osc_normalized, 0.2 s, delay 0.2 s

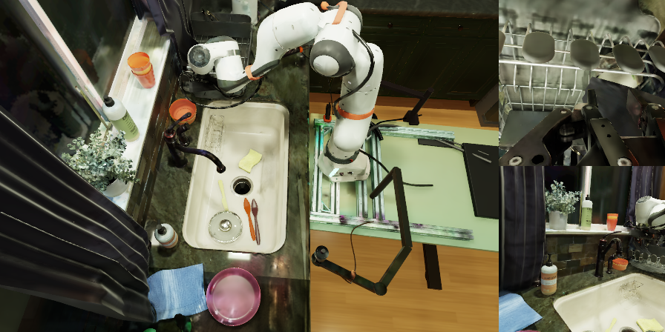R 602 -251 200, 19 -59 -79, 97 25 4, 35. Camera 261 698 1221, 7 -45 -89, -99 -14 -1

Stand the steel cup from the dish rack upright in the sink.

[0.014, -0.018, 0.008, -0.008, -0.026, -0.035, 0.21]
